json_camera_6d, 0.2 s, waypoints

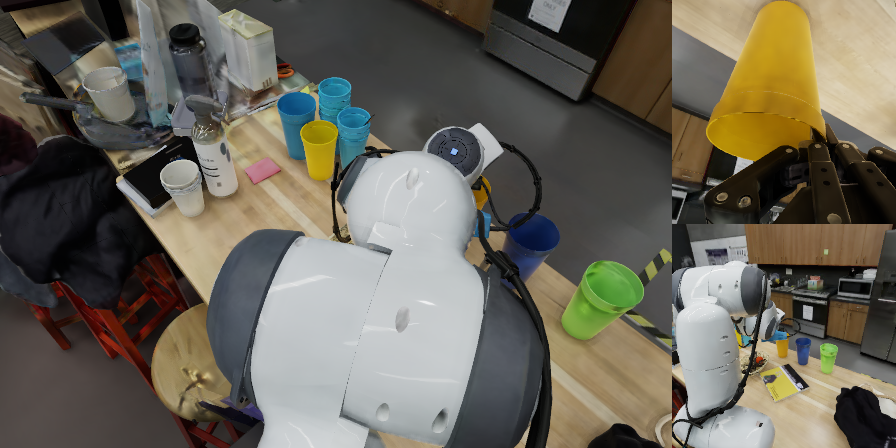R 217 -78 935, 19 5 98, -97 -13 20, 5. Camera 821, 0 -63 -78
{"arm": {"position": [0.217, -0.078, 0.935], "rotation": [-0.137, 0.990, -0.020, -0.971, -0.130, 0.198], "gripper": 0.005}}

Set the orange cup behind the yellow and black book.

{"arm": {"position": [0.216, -0.074, 0.932], "rotation": [-0.143, 0.989, -0.029, -0.971, -0.135, 0.197], "gripper": 0.000}}
